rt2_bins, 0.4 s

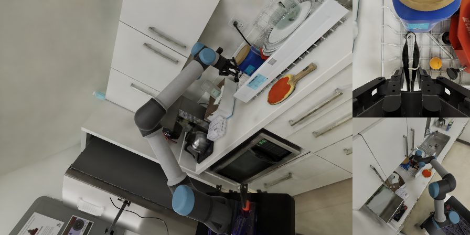R 763 -116 178, 14 14 -98, 22 -97 -10, 22. Camera -83 -782 539, 49 86 -15, 31 -33 -89

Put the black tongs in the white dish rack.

0 138 132 114 128 128 129 255
